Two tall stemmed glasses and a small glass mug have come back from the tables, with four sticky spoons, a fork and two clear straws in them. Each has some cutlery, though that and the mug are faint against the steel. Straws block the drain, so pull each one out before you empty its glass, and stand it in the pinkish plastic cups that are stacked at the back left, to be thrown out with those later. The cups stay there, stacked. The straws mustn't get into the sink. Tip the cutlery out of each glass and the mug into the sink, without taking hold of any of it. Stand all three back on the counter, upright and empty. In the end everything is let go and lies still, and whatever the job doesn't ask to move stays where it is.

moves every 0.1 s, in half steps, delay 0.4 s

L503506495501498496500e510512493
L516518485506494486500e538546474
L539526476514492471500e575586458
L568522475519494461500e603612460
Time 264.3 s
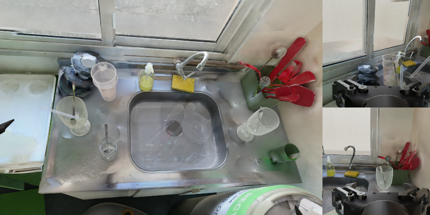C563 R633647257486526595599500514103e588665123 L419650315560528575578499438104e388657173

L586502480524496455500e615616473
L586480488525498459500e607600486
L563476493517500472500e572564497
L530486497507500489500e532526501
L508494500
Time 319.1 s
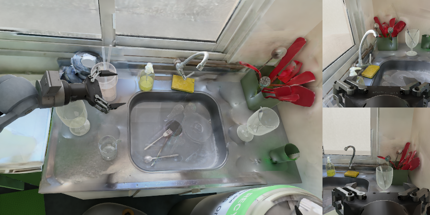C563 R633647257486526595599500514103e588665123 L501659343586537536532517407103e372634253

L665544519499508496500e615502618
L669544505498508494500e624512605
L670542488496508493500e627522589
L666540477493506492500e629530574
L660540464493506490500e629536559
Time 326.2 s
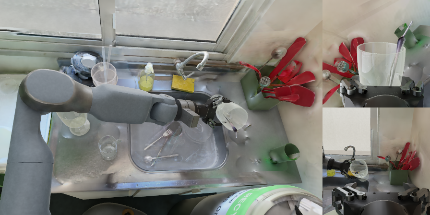C563 R633647257486526595599500514103e588665123 L602681337596526515490575435085e448623313

L467530510518502505490
L472522511516502504490
L471520509522506504490
L466528512520504504490
L478518511513500502490
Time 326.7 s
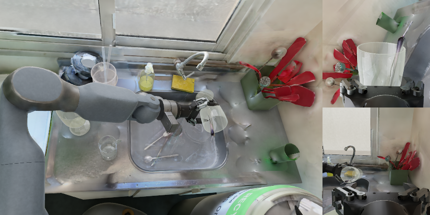C563 R633647257486526595599500514103e588665123 L589690339595527514480590461085e442620311

L482514510509500503490
L481512508511502503490
L482510510511500501490
L484510509506500500490
L487510506506500500490
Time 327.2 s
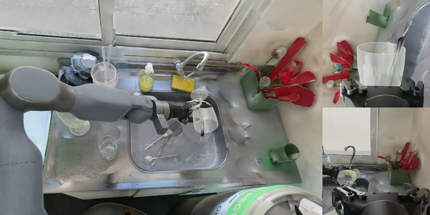C563 R633647257486526595599500514103e588665123 L583694340595528514476594476085e440620311

L488510508507500502490
L488510508507500502490
L488510508507500502490
L490506509
L492502509526506503490
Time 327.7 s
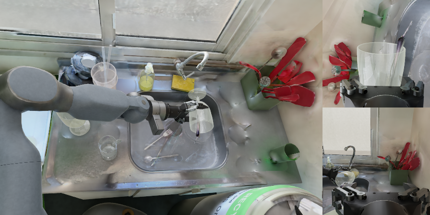C563 R633647257486526595599500514103e588665123 L580696341595528514474595483085e439619311

L496498507548512506490
L498500509555514508490
L498498507555514508490
L496500507555514508490
L495500506555516508490
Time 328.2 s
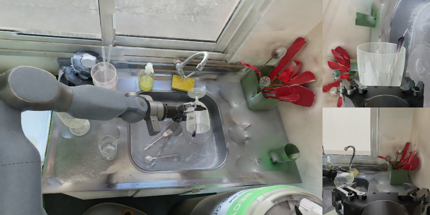C563 R633647257486526595599500514103e588665123 L578698341595529514471596499085e439618311

L499500502555516508490
L498500507555514508490
L497498505530508503490
L495498504508502500490e494502500
L495500506
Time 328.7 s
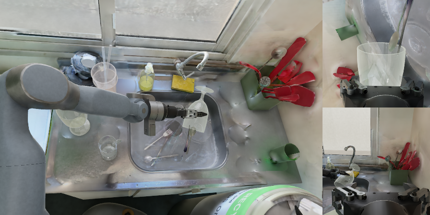C563 R633647257486526595599500514103e588665123 L578698341594530514467580550085e445612310

L497502505
hold
L499500504
L499500504
hold
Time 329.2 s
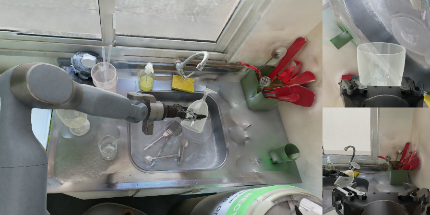C563 R633647257486526595599500514103e588665123 L578698342594530515468569565085e448609309

hold
hold
hold
L498500501456486492490
L500500500412474487490
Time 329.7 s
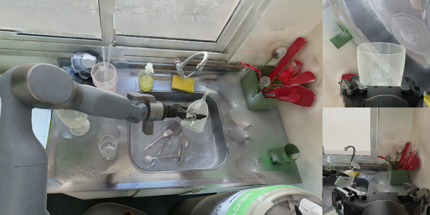C563 R633647257486526595599500514103e588665123 L578698342594529515468569565085e447610310

L501498498401470482490
L505494494402470480490
L502496493401470482490
L503496491401472482490
L521478487437484486490
L535468485470494490490
L550454485476494490490
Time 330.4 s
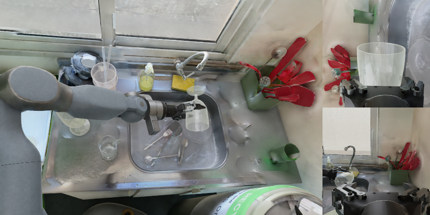C563 R633647257486526595599500514103e588665123 L577699343594529516472595488085e439619311

L552452484472494492490
L555452481473496494490
L554452484475494493490
L557456483472494492490
L559460482470494490490
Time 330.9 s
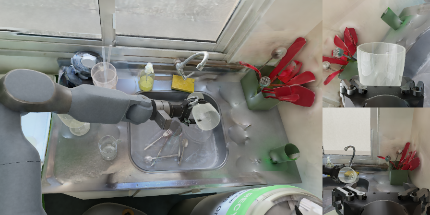C563 R633647257486526595599500514103e588665123 L584693341595528516486580442085e437624311

L562468483470494490490
L564472483470492492490
L566480482470492492490
L567484480470494490490
L566492482470494490490
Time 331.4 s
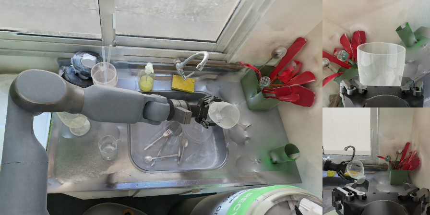C563 R633647257486526595599500514103e588665123 L598683338595526516496563422085e445626312

L566492484470494490490
L568492483470492490490
L567492486470492492490
L566492484469494493490
L567488486468494491490
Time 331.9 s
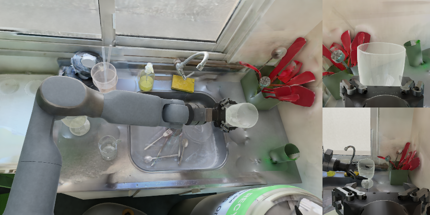C563 R633647257486526595599500514103e588665123 L615681334595525516505539408085e457633313

L559502488474494491490
L552518491477494492490
L528532496486496494490
L510532499496498495490
L502520501
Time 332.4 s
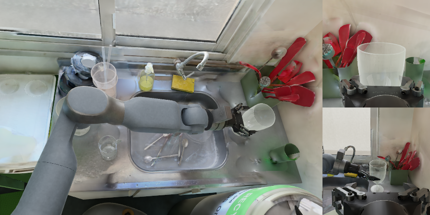C563 R633647257486526595599500514103e588665123 L631681330596525516514512402085e470641312

L505508494e508492500
L504502493500502500519e506488500
L502500493500502500519
L500500494500502500516
L500500494500502500505
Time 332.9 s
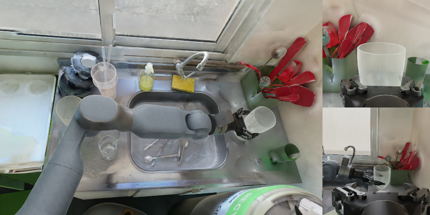C563 R633647257486526595599500514103e588665123 L636688330596523517517503402085e476648310

L500500494
L501500496
hold
L479496494
L458490492
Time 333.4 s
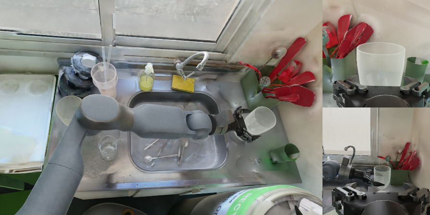C563 R633647257486526595599500514103e588665123 L636688330596523517517503401103e476647310

L445484490
L445482483
L451472482
L455464482
L457438484e454454506
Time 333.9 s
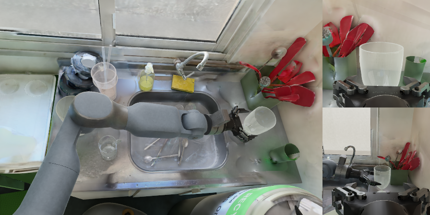C563 R633647257486526595599500514103e588665123 L630687330596523517517503401103e471645311

L460418485e451446504
L462412486
L464420486
L481454491
L496484495
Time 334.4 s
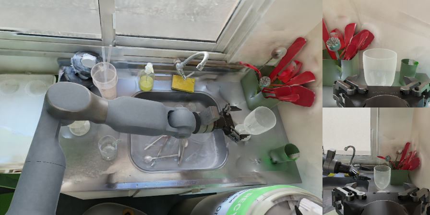C563 R633647257486526595599500514103e588665123 L618677327596523517517503401103e457639313

L501504496
L501504496
L501504498
hold
hold
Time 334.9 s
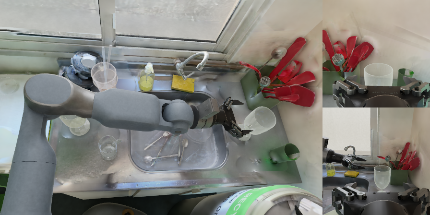C563 R633647257486526595599500514103e588665123 L612664326596523517516504401103e450631313

hold
hold
hold
hold
hold
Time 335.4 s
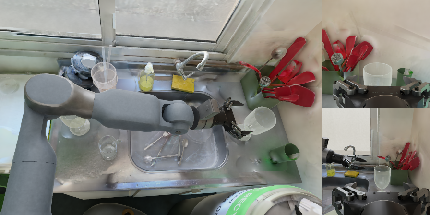C563 R633647257486526595599500514103e588665123 L612664325596523516516503401103e450631313

hold
hold
hold
hold
hold
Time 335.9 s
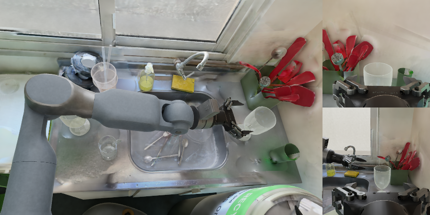C563 R633647257486526595599500514103e588665123 L612664325596523516516503401103e450631313

hold
hold
hold
hold
hold
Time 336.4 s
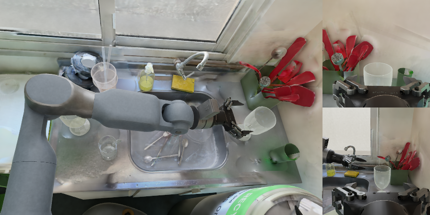C563 R633647257486526595599500514103e588665123 L612664325596523516516503401103e450631313

done
